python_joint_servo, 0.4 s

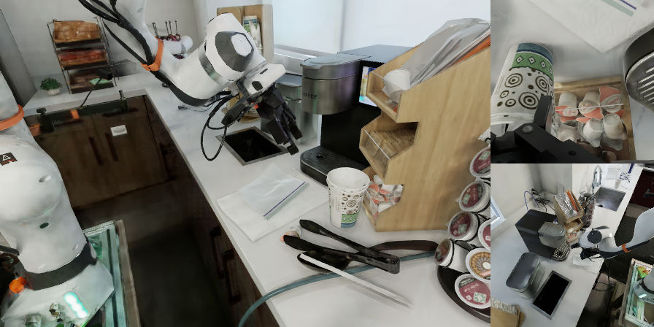R joints 20 -3 -17 -136 -50 147 84, 571 -14 152, 38 -37 -84, 66 75 -3, 88. Camera 194 -549 479, 34 80 -49, 90 -43 -8
arm.servo_j([0.356, -0.050, -0.293, -2.375, -0.865, 2.568, 1.459])
arm.gripper.move(0.088)

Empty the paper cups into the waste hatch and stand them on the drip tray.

arm.servo_j([0.290, -0.011, -0.335, -2.426, -0.982, 2.636, 1.626])
